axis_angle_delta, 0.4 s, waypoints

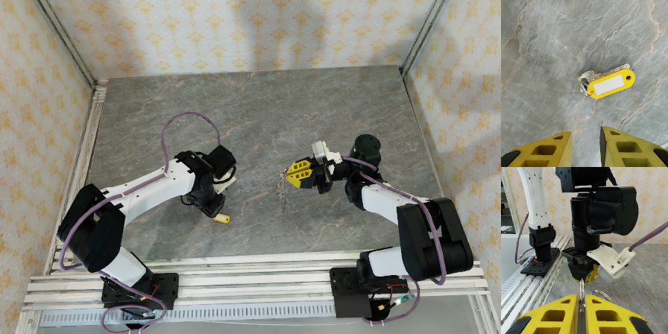R 216 -99 218, -11 99 0, 99 11 -3, 3. L 198 119 72, 3 -2 -100, -63 -78 0, 18. Camera -170 -3 975, 48 0 -88, -3 -100 -2

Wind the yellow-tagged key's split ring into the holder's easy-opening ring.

right position: 0.0 0.0 0.0; rotation: -0.09 0.68 0.73 0.1; gripper: 0.0
left position: 0.1 -0.2 -0.7; rotation: -0.17 -0.21 0.96 16.7; gripper: 1.5
